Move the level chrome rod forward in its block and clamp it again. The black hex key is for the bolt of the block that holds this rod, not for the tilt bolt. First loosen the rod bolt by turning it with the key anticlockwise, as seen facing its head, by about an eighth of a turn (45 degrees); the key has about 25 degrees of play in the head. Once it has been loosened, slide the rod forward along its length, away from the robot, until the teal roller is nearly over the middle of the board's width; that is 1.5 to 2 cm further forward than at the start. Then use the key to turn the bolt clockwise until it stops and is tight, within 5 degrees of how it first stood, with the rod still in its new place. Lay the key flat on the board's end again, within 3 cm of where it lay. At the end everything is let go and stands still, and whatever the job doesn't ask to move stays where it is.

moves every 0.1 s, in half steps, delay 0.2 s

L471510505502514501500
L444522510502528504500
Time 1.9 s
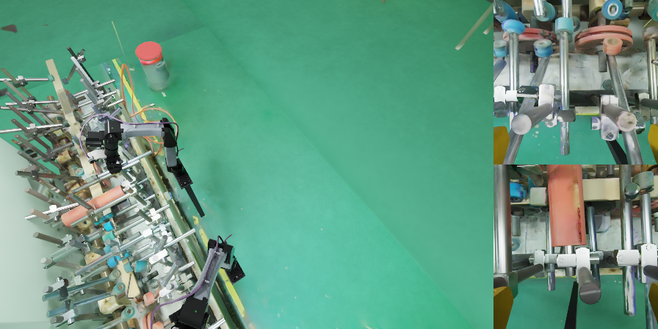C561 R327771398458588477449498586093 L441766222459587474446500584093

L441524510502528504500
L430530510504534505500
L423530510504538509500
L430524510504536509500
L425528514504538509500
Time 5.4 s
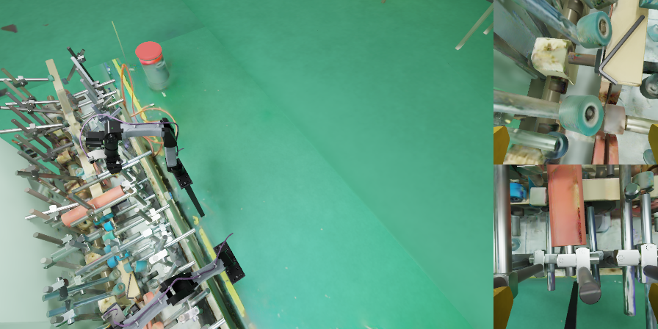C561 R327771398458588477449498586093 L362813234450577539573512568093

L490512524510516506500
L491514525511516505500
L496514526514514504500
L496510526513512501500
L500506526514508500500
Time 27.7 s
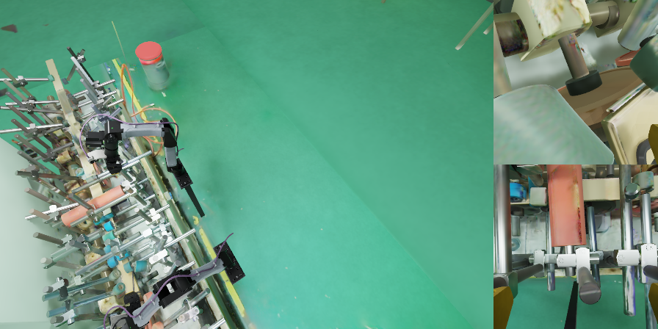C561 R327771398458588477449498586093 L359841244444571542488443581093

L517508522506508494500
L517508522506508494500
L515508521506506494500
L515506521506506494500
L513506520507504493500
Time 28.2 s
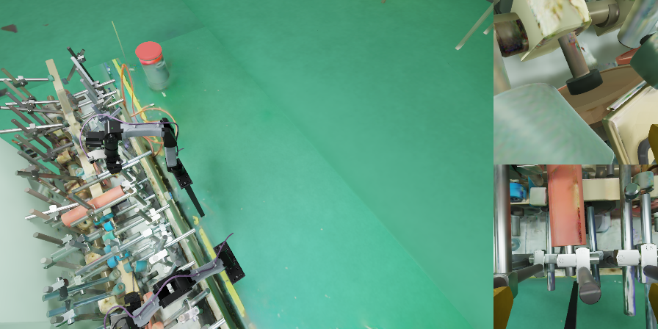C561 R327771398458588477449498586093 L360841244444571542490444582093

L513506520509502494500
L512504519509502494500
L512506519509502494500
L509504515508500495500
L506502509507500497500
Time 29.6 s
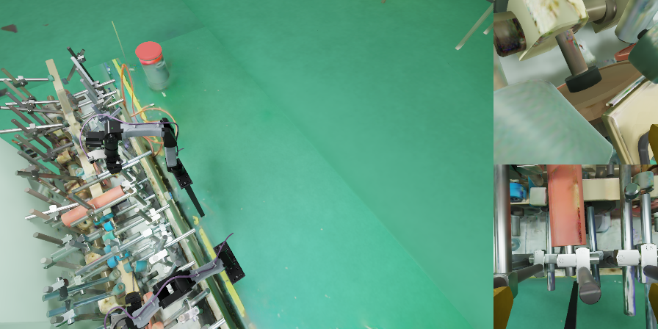C561 R327771398458588477449498586093 L360841244445570545494443582093

L494502494
L495502492
L495502492
L495502492
L495500490
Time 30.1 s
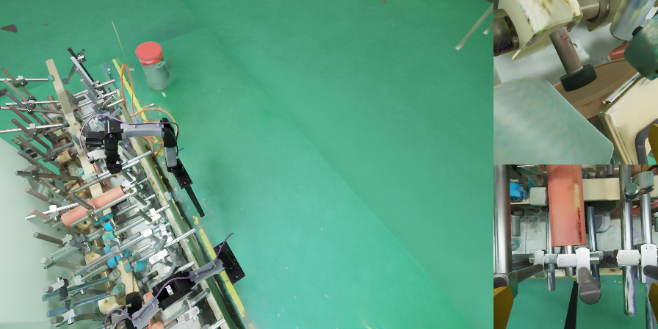C561 R327771398458588477449498586093 L360842245446568549495440580093

L496500488
L496500491
L498500492
L498502492
L500502493
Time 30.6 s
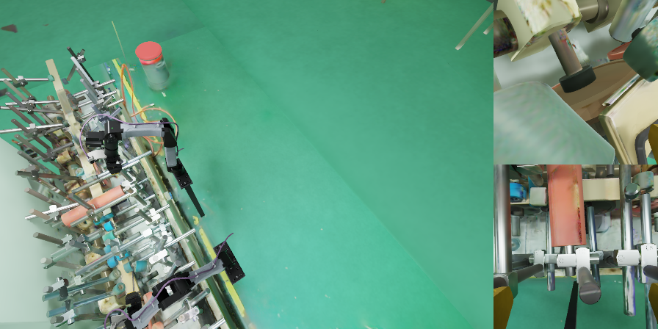C561 R327771398458588477449498586093 L360842245445568549496440580093

L499502494
L499502497
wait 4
L501502503501502503500
L502504508506502506500
L503506514509504508500
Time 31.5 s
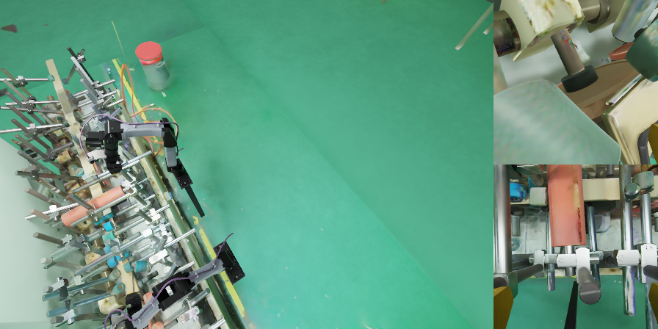C561 R327771398458588477449498586093 L360842244445568548495440580093

L505508518512506510500
L507506519512504507500
L507506516510504506500
L505504515508504505500
L504502512507504504500
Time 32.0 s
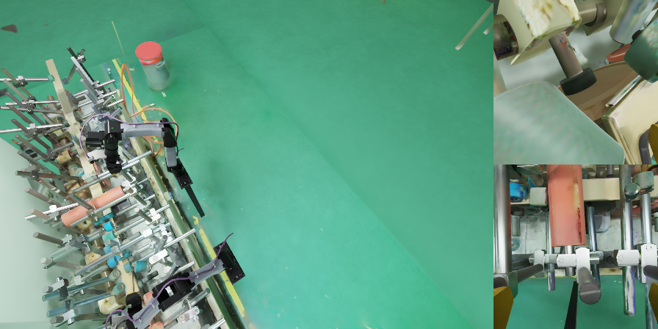C561 R327771398458588477449498586093 L360842244443566549497439579093

L506502513507504504500
L506504513508504503500
L505504510506504501500
L503502507
L504502505
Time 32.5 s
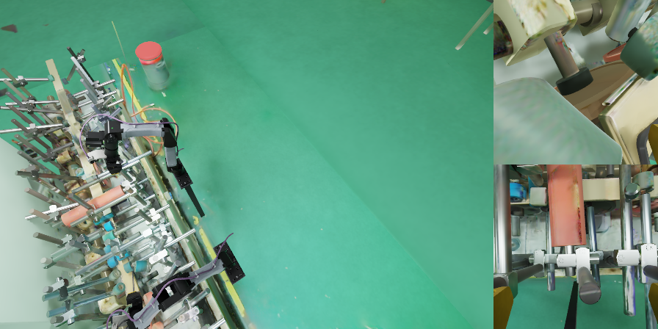C561 R327771398458588477449498586093 L360843245443564551500437578093

L503500502
L503502502
L503502502
L503502502
hold
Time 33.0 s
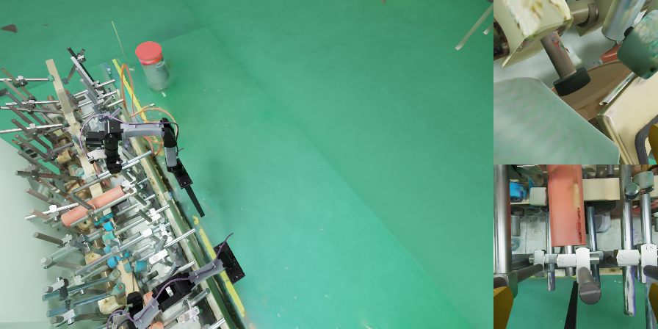C561 R327771398458588477449498586093 L360843246442563553501436577093

hold
L501502503502500504500
L500502504502502508500
L500502507504504512500
L492496505503504518500
L491496504502504520500
L490496505501504522500
L491496504499504516500
L491494504498502511500
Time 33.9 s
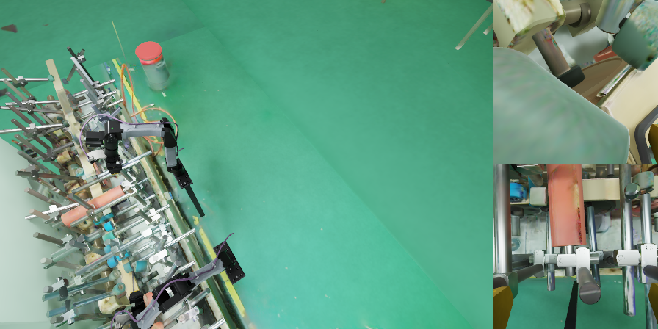C561 R327771398458588477449498586093 L361844247439556556506433574093

L492496502496502507500
L492496502497502505500
L492494502497502505500
L492494502497502505500
L492494502497502505500
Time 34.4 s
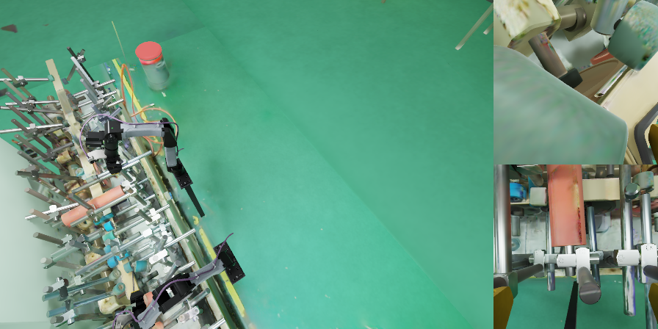C561 R327771398458588477449498586093 L361844248438554557508433574093

L493496500
L496496500
L497496501
hold
hold
hold
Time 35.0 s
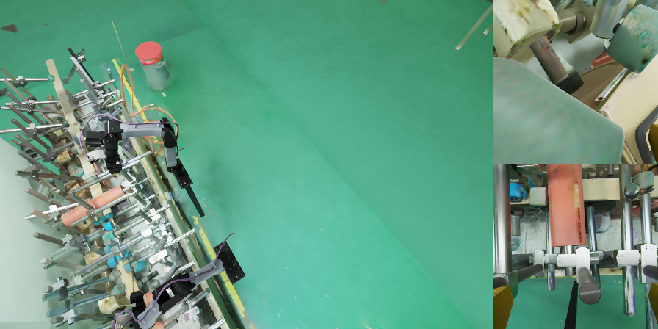C561 R327771398458588477449498586093 L360844247437554556510434574093

L499500502
L500502504501500503500
L500502504501500506500
L500502507
L500502507
L503502507
L503502507
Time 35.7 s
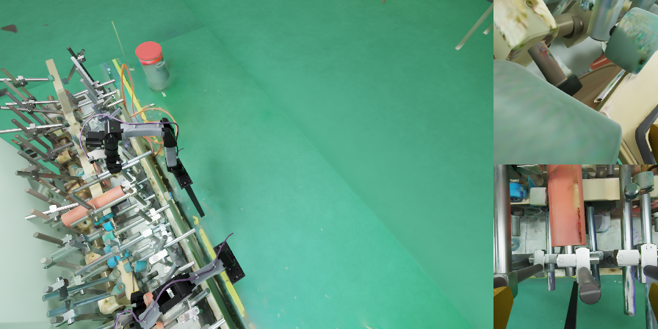C561 R327771398458588477449498586093 L360844247435551557514434574093

L503502507
L503502507
L500500500500500500500
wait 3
L502500501
L503500502499502502500
L505500503
L507500504501502503500
L507500504
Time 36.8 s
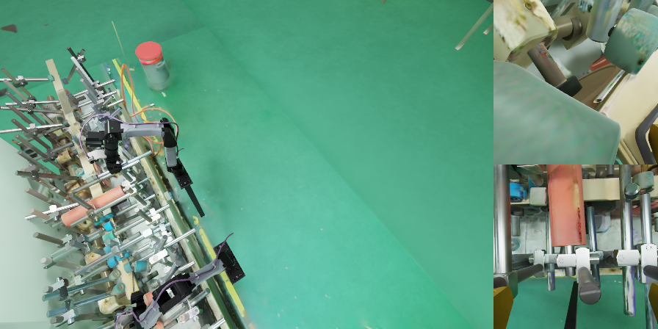C561 R327771398458588477449498586093 L360844247435550557515434574093

L507500504
L505500503
L505500503
L505500503
L505500503
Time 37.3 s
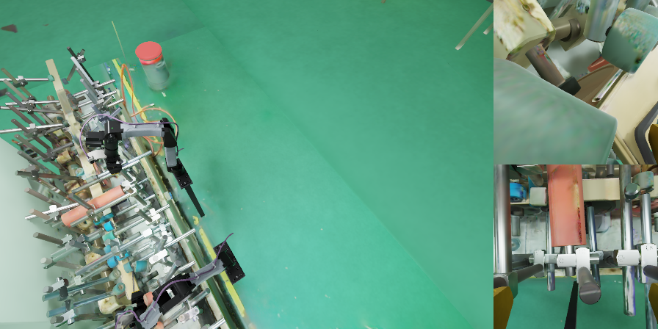C561 R327771398458588477449498586093 L360844247434548558516434574093

L503500502
hold
L503500499496500495500
L502500497494500494500
L502500497494500491500
L503500495493500489500
L501500494491500487500
L499502490490500486500
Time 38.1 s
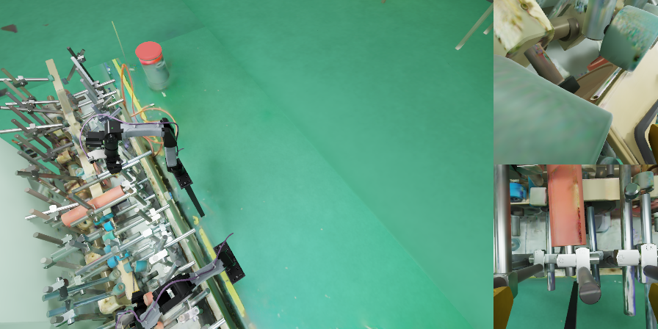C561 R327771398458588477449498586093 L361844248435549558516434574093

L496500488489500491500
L495500485489500495500
L493498484488500500500
L493498484489500503500
L493498481488502504500
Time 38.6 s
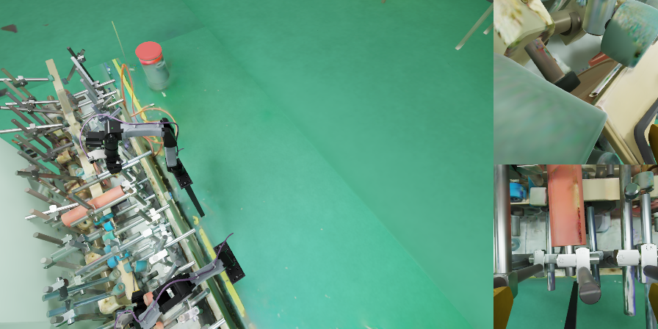C561 R327771398458588477449498586093 L361844248437552558516435575093

L492498479486502508500
L491498480486502508500
L491498480486502508500
L491498480487502506500
L493498481487502506500
L491498480487502506500
L492498483487502506500
L491498485487502506500
L500500500500500500500
hold
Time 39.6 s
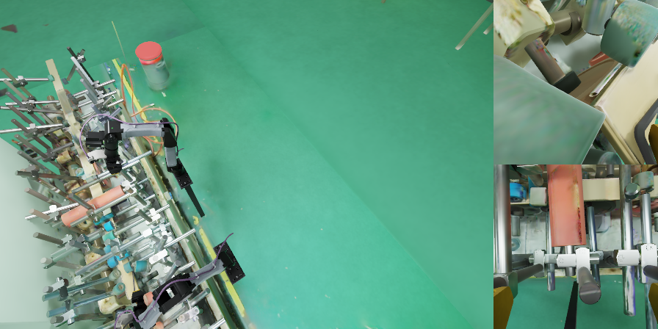C561 R327771398458588477449498586093 L361844248437552558516436575093

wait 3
L498500499503498502500
hold
L497500501504498505500
L497500501504498505500
L497500501504498505500
L497500501504498505500
L497500501504498505500
hold
hold
L500500500504496498500
L500500500505496496500
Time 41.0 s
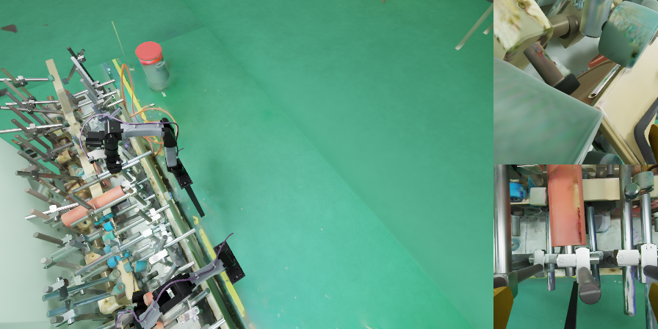C561 R327771398458588477449498586093 L361843248435549558519436575093

L500502500505496496500
L503502499504496493500
L502502501503498495500
L503502502503498495500
hold
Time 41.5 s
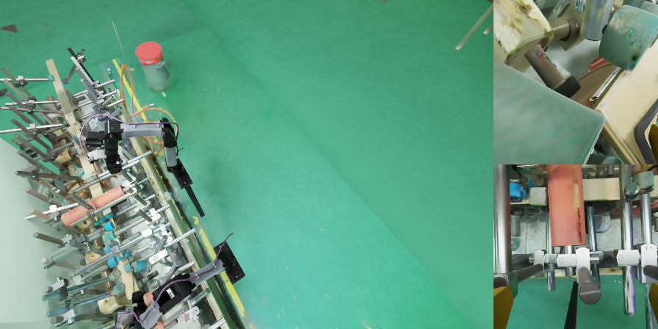C561 R327771398458588477449498586093 L360843247435549558518436575093

hold
hold
hold
hold
hold
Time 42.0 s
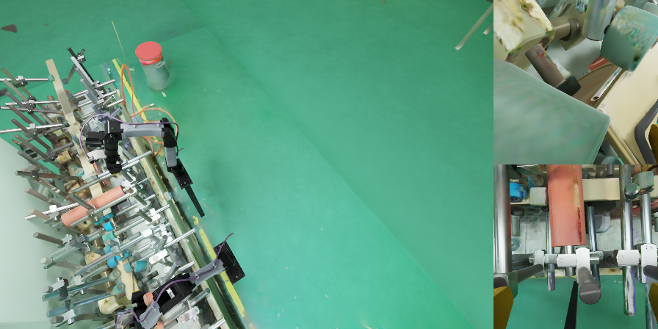C561 R327771398458588477449498586093 L360844247435549558517435574093

L502500501
L501500498
hold
L500500496499498497500
L499500494
L499500494
L498500492
L496500491497496498500
L496500491
L496500488
L496500488
L496500488497496498500
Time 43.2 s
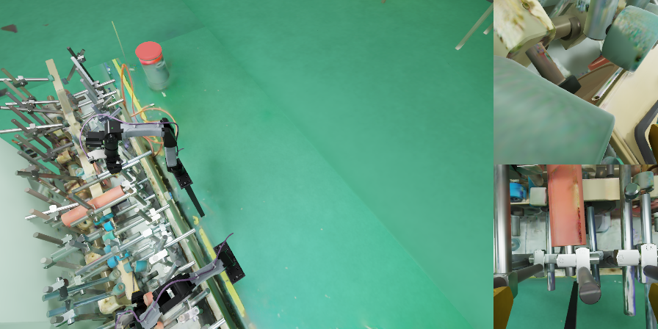C561 R327771398458588477449498586093 L360844247435549557516435574093

L494500487497496498500
L494500487496496500500
L494500487494496499500
L496500488494498499500
L496500488496498500500
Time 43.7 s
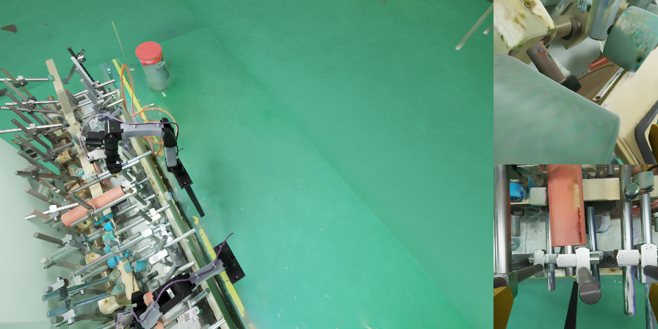C561 R327771398458588477449498586093 L360844247435550557514434574093

L495498490
L496498491
L497500493
L500500496
hold
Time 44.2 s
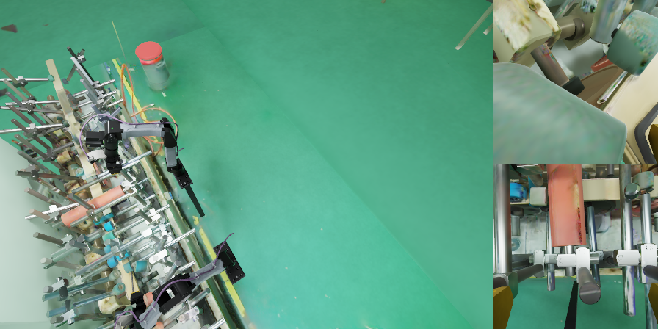C561 R327771398458588477449498586093 L360844246434551556513435575093

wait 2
L501500498
L500500496500500500500
L500500496497500501500
L500500496
L501500498
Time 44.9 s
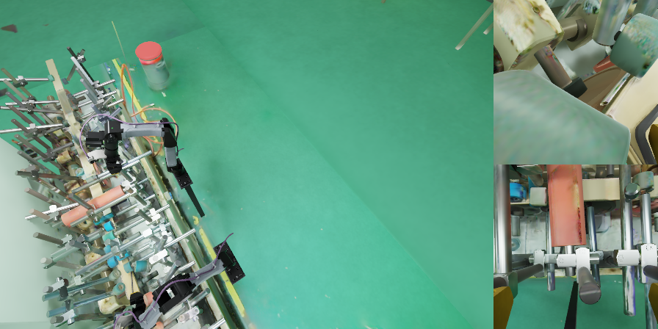C561 R327771398458588477449498586093 L359843245434552554512436576093

L499500497498500499500
L499500497
L499500497
L501502498498500499500
L501500498
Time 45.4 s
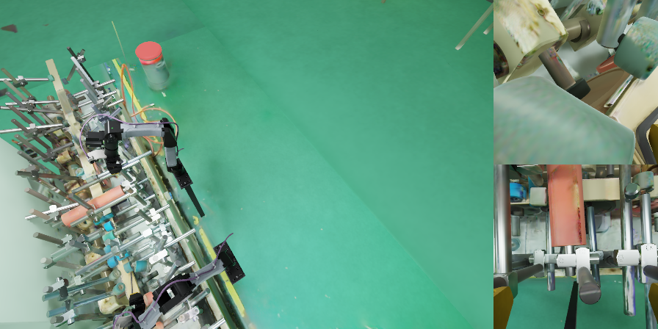C561 R327771398458588477449498586093 L359843244434553553512437577093

L501502498
L499500497498500499500
hold
hold
hold
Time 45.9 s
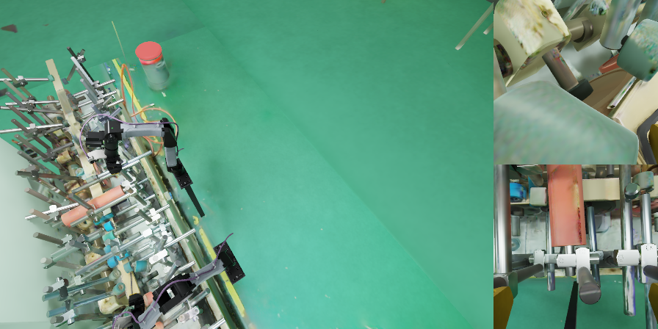C561 R327771398458588477449498586093 L359843243434554552511438578093

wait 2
L502502501
L503502499
L504502498498500499500
L504502498
L504502498
L503502495499500497500
L503502495
L503502495498498496500
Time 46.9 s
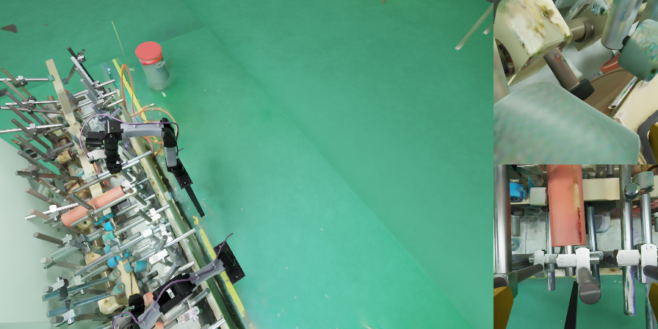C561 R327771398458588477449498586093 L359843243434555552511439578093

L504502500
L501500506
L501498510
L501496510
L501494510
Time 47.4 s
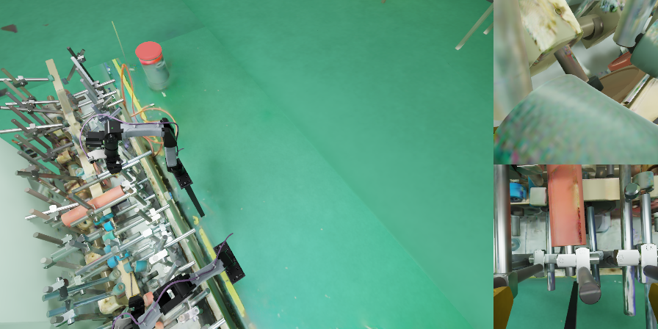C561 R327771398458588477449498586093 L360844241435558549507441581093

L500494512
L499494509
L499494509
L499494509
L499494509
L499496506
L500498504
hold
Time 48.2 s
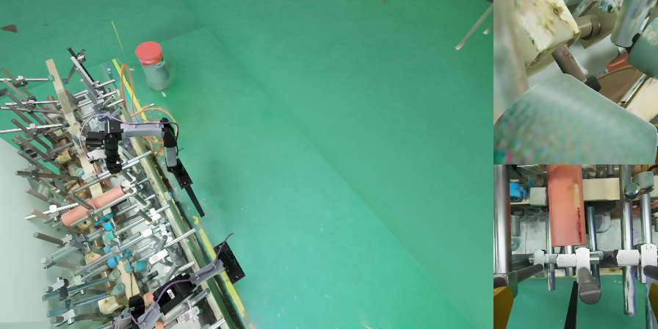C561 R327771398458588477449498586093 L360843241435557550508440580093

hold
hold
L501500503499500494500
L503500502498500492500
L503498499497500489500
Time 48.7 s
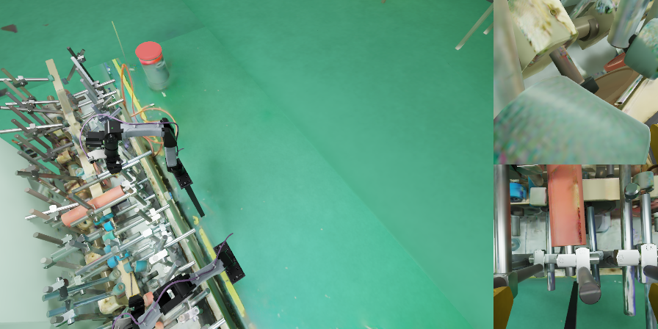C561 R327771398458588477449498586093 L360843242435557551509439579093

L500496496495498490500
L498494492492498490500
L501498491493498489500
L499494490491498487500
L501494491491498487500
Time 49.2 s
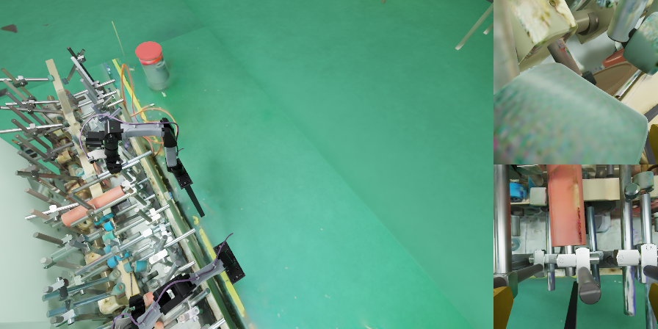C561 R327771398458588477449498586093 L361843242438559551505437578093

L501498494491498487500
L500498496492498486500
L499496494491498487500
L499494494492498486500
L500496496492498486500
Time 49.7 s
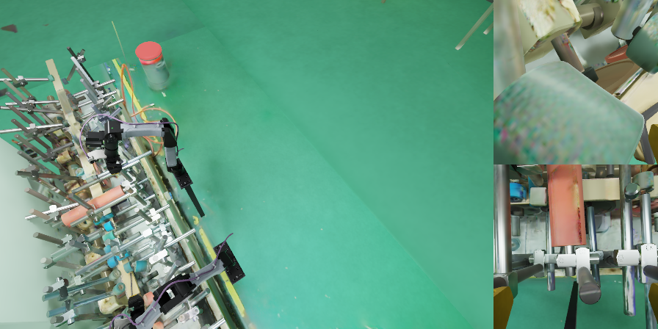C561 R327771398458588477449498586093 L362842242441563550501438579093

L500496496492498486500
L499500497493498489500
L499502497494498491500
L498500496494498494500
L496500495494498494500
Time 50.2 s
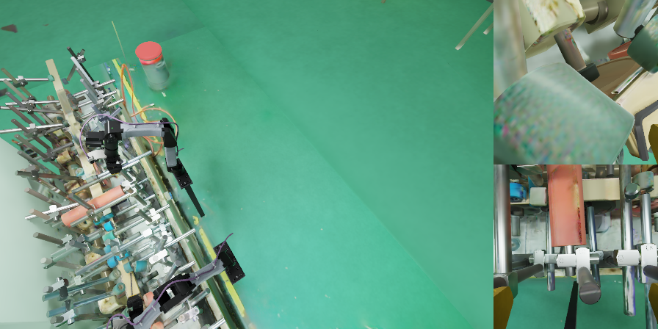C561 R327771398458588477449498586093 L362841242444566549497439579093

L495498497495498497500
L495498497
hold
hold
hold
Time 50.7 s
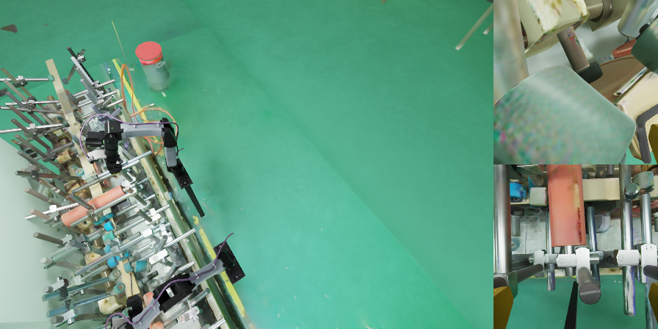C561 R327771398458588477449498586093 L362842241445569548496441581093

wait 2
L499498502500500500500
L500500504503500499500
L499500509
L500502512504500498500
L500502514507500497500
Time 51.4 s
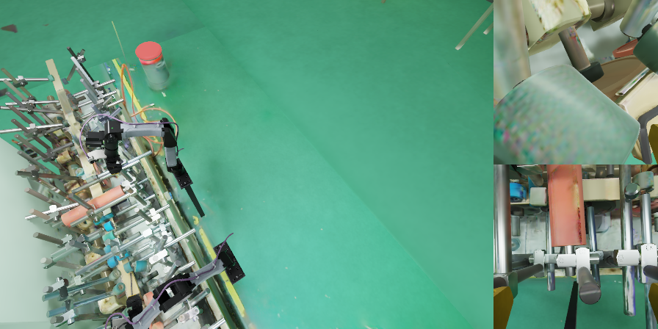C561 R327771398458588477449498586093 L362842241446569547495441580093

L502504515507500497500
L504504517508500495500
L504504517508500495500
L505504515508500495500
L504504512507500497500
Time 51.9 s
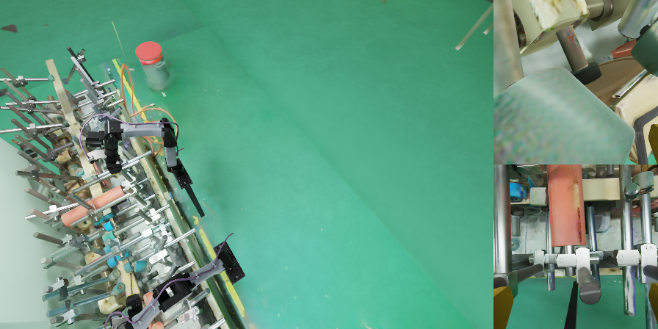C561 R327771398458588477449498586093 L362842243446569548493440579093

L505504510
L504504509
L504504509
L504504509
L505504508
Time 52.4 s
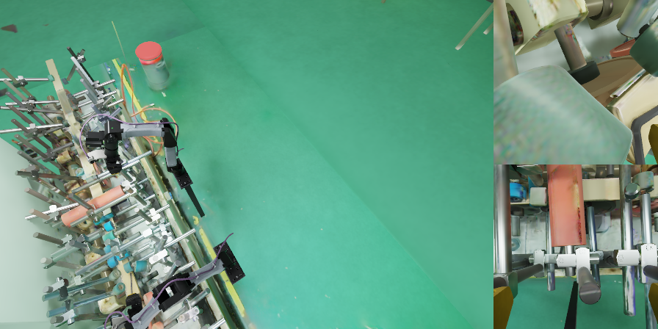C561 R327771398458588477449498586093 L362842243447569549492439579093

L505504508
L503504507
L503504507
L504504505
L504506505
L503506502
L502504501
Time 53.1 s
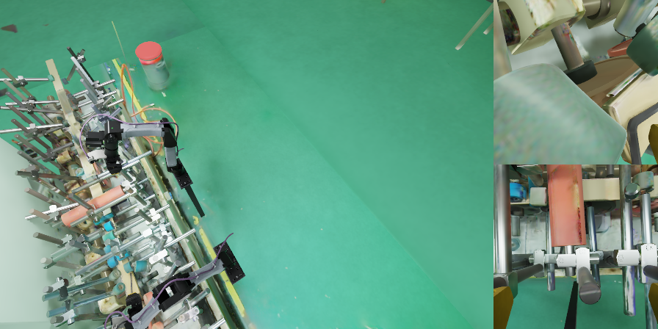C561 R327771398458588477449498586093 L362842244447568550493438578093

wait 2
L502502501499500497500
L501502503496500495500
L501504503495502492500
L501504503494502491500
L500502496493500493500
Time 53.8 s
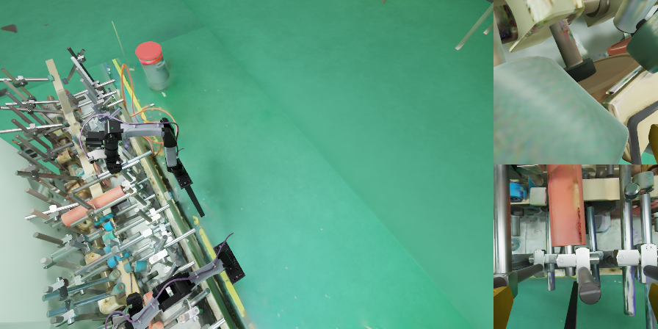C561 R327771398458588477449498586093 L362842245448569551493437577093

L497500489492498495500
L497500489493498496500
L497500489492498497500
L497498489494500499500
L496498491
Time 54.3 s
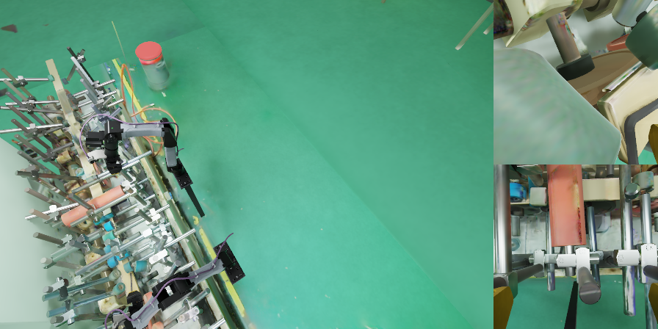C561 R327771398458588477449498586093 L363843246450571550491438578093

L495496492
L498500496
hold
hold
hold
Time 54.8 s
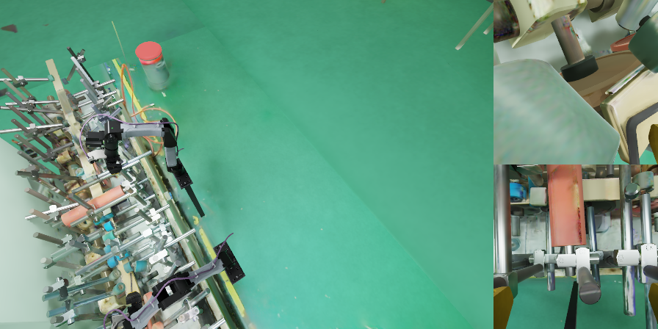C561 R327771398458588477449498586093 L362842245450572549491440579093

hold
L501504498498500499500
L501506498495500497500
L501506498494500494500
L501506498493500493500
L502504501493500493500
L501504503493500493500
L501502503494500494500
L502502501496500495500
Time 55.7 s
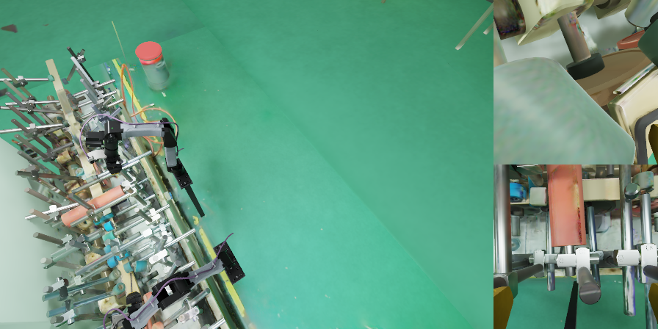C561 R327771398458588477449498586093 L362843245452575546489443581093

hold
hold
hold
hold
hold
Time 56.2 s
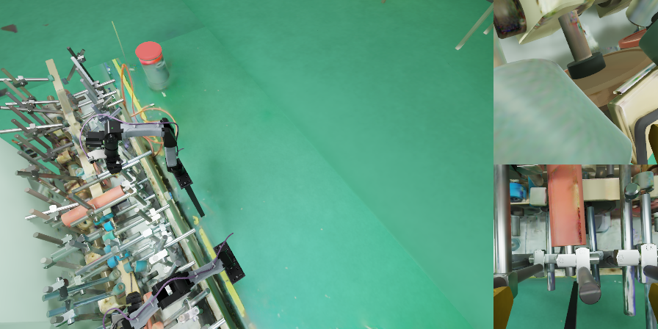C561 R327771398458588477449498586093 L362843244453576546489443582093

hold
hold
hold
hold
L500500500
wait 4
L501500498
hold
L502500497
L503500495
L504500493
L504500493
L505500492500498500500
L506500490
L506500490
L506500490498498499500
L507500488
L506500490
L506498490
L504498493
L503498495
L503498495
L503498495
L503498495
L503498495
L502500497
L502498497
L502498497
L502500497
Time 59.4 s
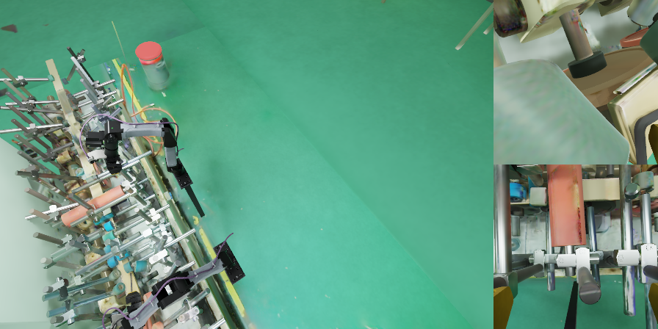C561 R327771398458588477449498586093 L362843245454577545488444582093

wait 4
L499498497
L500498496
L500500496
L500500496499498502500
L499500494
L499500494
L500500493
L500500493
L499500494
L499500494
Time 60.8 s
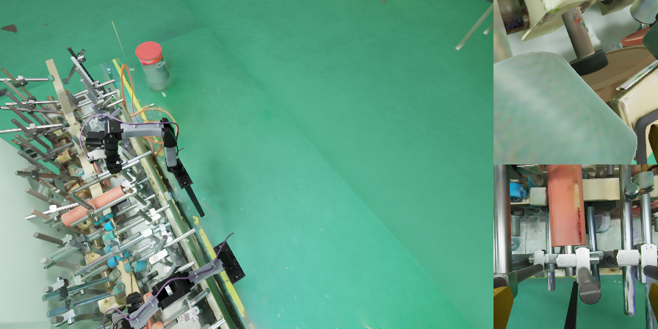C561 R327771398458588477449498586093 L363843244454577545487444582093

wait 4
L498496499
L497494501
L497492501
L496490502501502503500
L496488502
L496486502
L496484502502504504500
L495482504
L497484505
